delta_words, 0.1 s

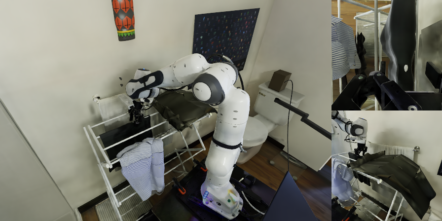R -204 721 846, -24 96 -17, -59 -1 81, 60. Camera 964, 0 60 80, 100 0 0

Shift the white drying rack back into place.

R right 5 up 16 tipaway 0 open 1
